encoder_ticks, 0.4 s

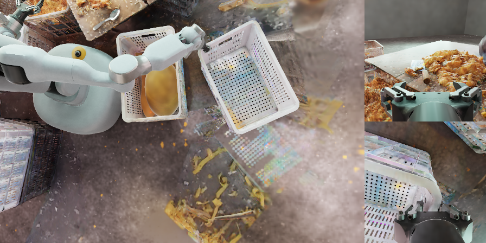R joints -30 18 -33 45 -83 41 1, 397 -769 254, 27 -20 -94, 55 83 -2, 27. L joints 105 -79 -33 -128 -9 14 4, 416 201 438, 95 -15 -28, -15 -99 0, 102. Camera -41 -905 1438, -1 14 -99, 26 -96 -14
1702,2257,1677,2555,1101,2514,2057,27,3239,1148,1678,588,1940,2205,2094,102

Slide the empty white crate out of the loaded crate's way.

1702,2256,1677,2556,1102,2514,2051,0,3239,1148,1678,588,1940,2205,2094,102
